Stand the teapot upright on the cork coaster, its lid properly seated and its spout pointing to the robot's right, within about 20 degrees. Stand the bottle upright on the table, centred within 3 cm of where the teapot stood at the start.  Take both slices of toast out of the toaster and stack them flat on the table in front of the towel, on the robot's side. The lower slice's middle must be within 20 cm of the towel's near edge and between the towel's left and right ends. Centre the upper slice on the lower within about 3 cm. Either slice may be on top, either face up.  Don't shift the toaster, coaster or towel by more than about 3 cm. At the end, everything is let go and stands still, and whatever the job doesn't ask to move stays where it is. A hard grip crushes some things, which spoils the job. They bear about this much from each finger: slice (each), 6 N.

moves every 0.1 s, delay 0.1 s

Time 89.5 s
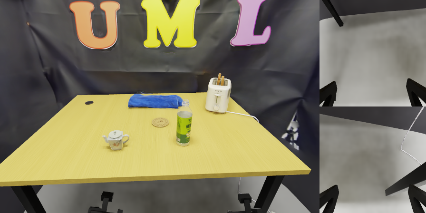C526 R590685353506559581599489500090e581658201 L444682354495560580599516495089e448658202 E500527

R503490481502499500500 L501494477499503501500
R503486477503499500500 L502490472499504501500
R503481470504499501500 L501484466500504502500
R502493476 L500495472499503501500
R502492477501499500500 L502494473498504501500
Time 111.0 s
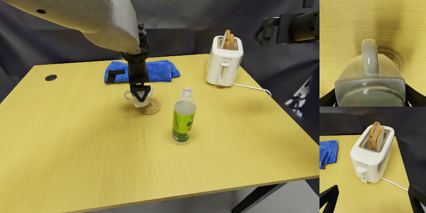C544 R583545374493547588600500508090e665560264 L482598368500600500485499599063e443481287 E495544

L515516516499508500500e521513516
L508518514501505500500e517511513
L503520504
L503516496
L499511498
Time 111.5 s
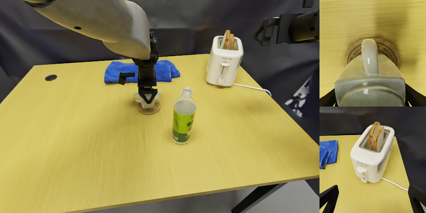C544 R583545374493547588600500508090e665560264 L488606372500600500493500600063e451487293 E495544

L499504500
L499503500
L498501500500500500527
L498501500500500500527
L499501500500500500516
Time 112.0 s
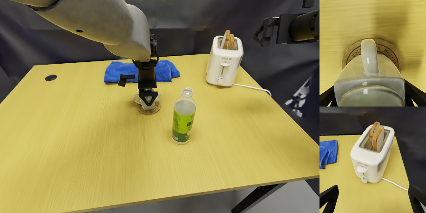C544 R583545374493547588600500508090e665560264 L488607372500600500493500600081e451488294 E495544

hold
hold
hold
hold
L499490500
L499480500
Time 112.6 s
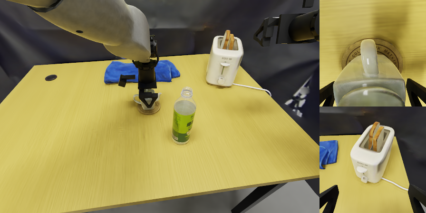C544 R583545374493547588600500508090e665560264 L488608372500600500493500600089e451488294 E495544

L499462500
L499448501
L503440498e506468475
L508439494e507468473
L511440489
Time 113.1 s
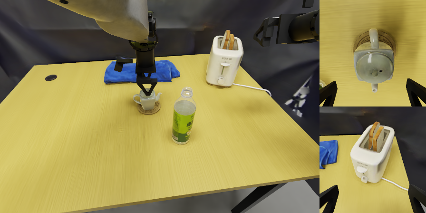C544 R583545374493547588600500508090e665559264 L488588371500600499493501600089e451478286 E495544

L512443485
L515445481
R502497500 L517444478
L521451471
R500497499 L526458465
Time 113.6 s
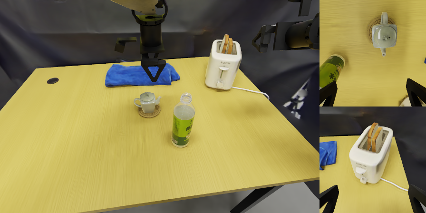C544 R583552379493547588600500508090e665563267 L493574368500600502493498600089e456469278 E495544

L525474465e493476482
R499504500 L522487467e491487486
R499506500 L518495470
R500506500 L513500473
R500503500 L516499476
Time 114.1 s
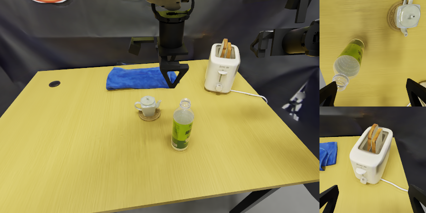C544 R584554372493547588600500508090e667561258 L507565344500600500493500600089e457461262 E495544

L515497480e494497495
L509498485e491499499
L507499488
L500501494
L503499494
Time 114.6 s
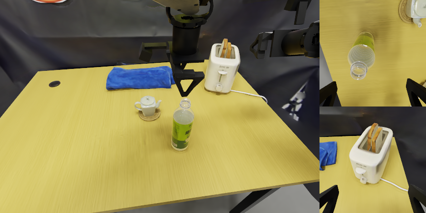C544 R584554372493547588600500508090e667561258 L514565335500600501493499600089e456459259 E495544

L504499494
L505499492
L504498492
L504498493
L504498493e498499500
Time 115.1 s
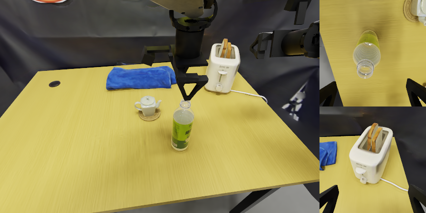C544 R584555372493547588600500508090e667561258 L516566332500600500493500600089e456458259 E495544

L502499495e497500501
L501499497
hold
L498499500
hold
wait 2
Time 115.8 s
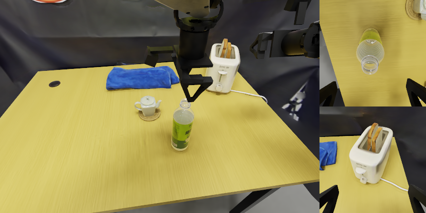C544 R584555372493547588600500508090e667561258 L518565330500600500493500600089e456458258 E495544

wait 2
L500507499499499500495
L500516497499500500495
L500526496499500500492
L501532496498500500492
L501528497498500500492
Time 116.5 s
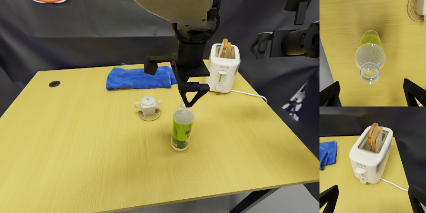C544 R584555372493547588600500508090e667561258 L517572330500600501492499600079e455460261 E495544

L501524498499501500492
L502513498499501500492
L502504498499501500492
L502499500500500500492
L502499500500500500492
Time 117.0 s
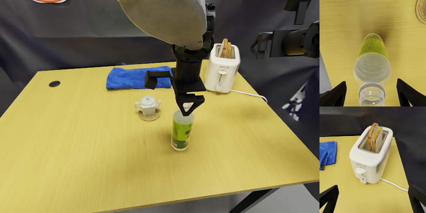C544 R584555372493547588600500508090e667561258 L517580329500600499492501600063e456463266 E495544

L502499500500501500492
L502499500500501500492
L502499500500500500492
L501499500500500500492
L501498500501500500492
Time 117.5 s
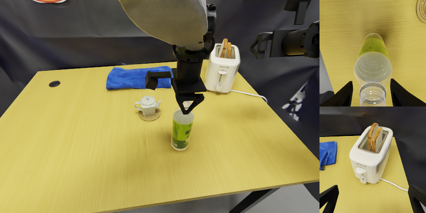C544 R584555372493547588600500508090e667561258 L517580329499600499492501600046e456463266 E495544

L500498500501500500492
L500499500500500500492
L500499500500500500492
L500500500500500500492
L500499499500500500492
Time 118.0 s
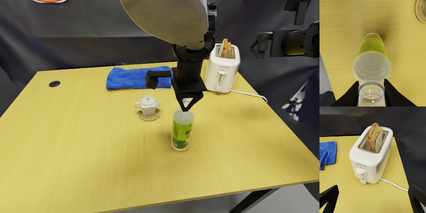C544 R584555372493547588600500508090e667561258 L517580329499600500492500600031e456463265 E495544

L500499500500500500495
L500499500500500500495
L500490500500500500506
L500482500
L499476501
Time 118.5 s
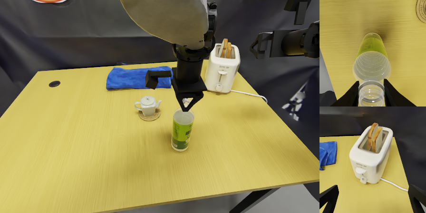C544 R584555372493547588600500508090e667561258 L517579329499600498492502600031e456462265 E495544

L500473503
L500482502
L500491502
L500497501
hold
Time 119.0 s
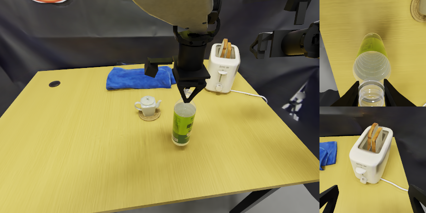C544 R584555372493547588600500508090e667561258 L517571329499600499492500600031e456460260 E495544

hold
L500498501
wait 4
L490499498
L480499496
L469499493
L463498493
L467497493
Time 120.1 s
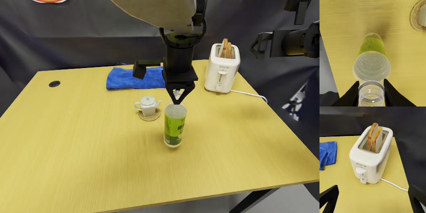C544 R584555372493547588600500508090e667561258 L509572328499600499492501600031e451459258 E495544

L468498493
Re502492498 L466499492
Re502491498 L464498491
R502493500 L478498494
R502488500 L480497494
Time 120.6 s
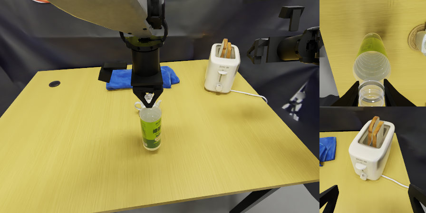C544 R584557372493549587600500508090e668561258 L491572325499600500491500600031e439458252 E495544

L474499492
R500507500 L464499491
L477498495
L480497494
R500497500 L474498492e492495484
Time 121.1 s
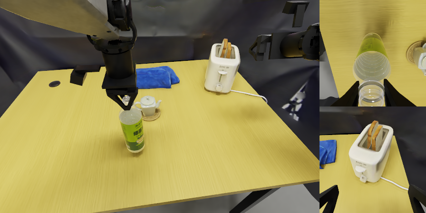C544 R584556372493548588600500508090e668560258 L478572323499600500491500600031e430458246 E495544

R500498500 L464499491e490494480
Re501492498 L477498496
Re501492498 L482497495
R501494500 L474498492
R500493500 L463499491
